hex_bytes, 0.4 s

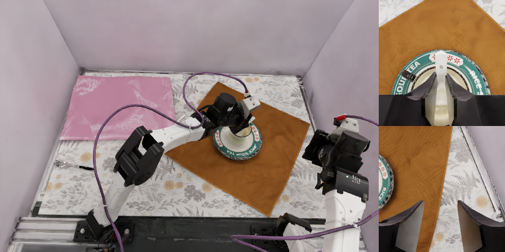R 435 677 327, 31 59 75, 92 0 -38, 49. L 241 754 480, 87 39 31, 35 -3 -94, 13. Camera 878, 2 85 52, 100 -2 0

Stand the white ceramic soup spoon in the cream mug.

8008008008008008007738078078097F280E80295A
